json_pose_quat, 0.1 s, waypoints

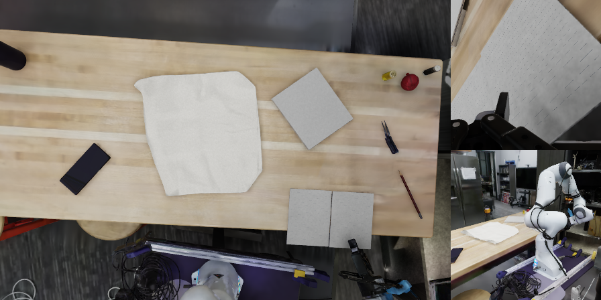R 216 -427 5, 82 27 -50, -28 -58 -76, 88. Camera 456 54 939, 0 -3 -100, 12 -99 3
{"arm": {"position": [0.216, -0.427, 0.005], "rotation": [0.321, -0.804, 0.324, -0.382], "gripper": 0.088}}

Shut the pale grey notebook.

{"arm": {"position": [0.218, -0.424, 0.011], "rotation": [0.323, -0.804, 0.320, -0.383], "gripper": 0.071}}
